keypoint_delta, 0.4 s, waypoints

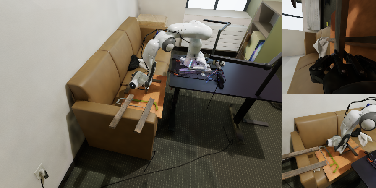R 51 1073 1393, 38 43 82, -8 90 -43, 23. Camera 1197, 0 68 73, 100 0 0

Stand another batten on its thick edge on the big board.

R496440522503577453503529465
